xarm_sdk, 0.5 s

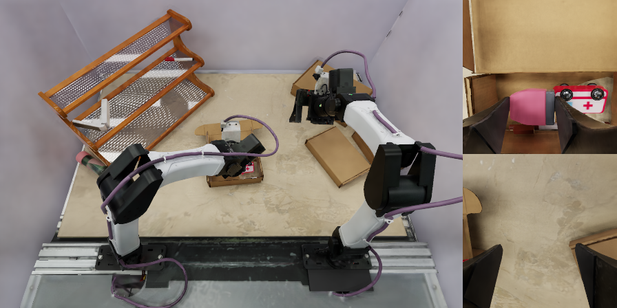R 427 -239 129, 57 29 -77, 11 -96 -28, 87. L 296 22 54, 64 11 -76, 10 -99 -6, 53. Camera -114 13 861, 48 -1 -88, 0 -100 1
right.set_servo_cartesian([427.3, -239.0, 129.2, -160.3, -35.1, -5.0])
right.set_gripper_position(844)
left.set_servo_cartesian([296.2, 21.5, 54.5, -175.6, -40.2, 2.8])
left.set_gripper_position(513)

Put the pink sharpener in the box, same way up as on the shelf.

right.set_servo_cartesian([427.2, -238.9, 129.4, -160.3, -35.2, -5.0])
right.set_gripper_position(842)
left.set_servo_cartesian([275.9, 6.8, 55.6, -179.6, -14.0, 6.1])
left.set_gripper_position(111)
